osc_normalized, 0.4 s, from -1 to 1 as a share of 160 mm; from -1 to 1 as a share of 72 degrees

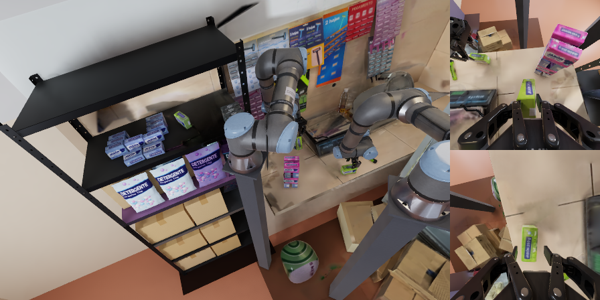R 598 -169 90, 0 1 -100, 84 54 1, 64. L 584 195 262, -28 -20 -94, -62 78 1, 37. Camera -548 -9 1428, 56 41 -72, 42 -89 -19

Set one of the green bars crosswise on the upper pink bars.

[-0.003, -0.001, 0.002, 0.000, 0.000, 0.000, -0.46, -0.449, 0.087, 0.350, -0.157, 0.284, -0.141, 1.00]
